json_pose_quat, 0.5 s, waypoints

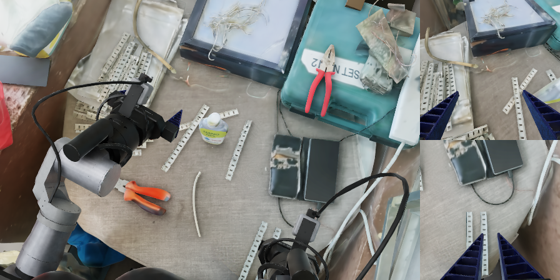R 247 -167 87, 39 2 -92, -1 -100 -3, 24. L 434 221 123, 80 -12 -59, -14 -99 2, 103. Camera 182 -12 1037, 23 10 -97, 40 -92 0
{"right": {"position": [0.247, -0.167, 0.087], "rotation": [0.013, -0.980, 0.006, -0.201], "gripper": 0.024}, "left": {"position": [0.434, 0.221, 0.123], "rotation": [0.039, 0.890, -0.061, 0.450], "gripper": 0.103}}

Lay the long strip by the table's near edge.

{"right": {"position": [0.404, -0.223, 0.219], "rotation": [0.019, -0.909, -0.038, -0.414], "gripper": 0.025}}
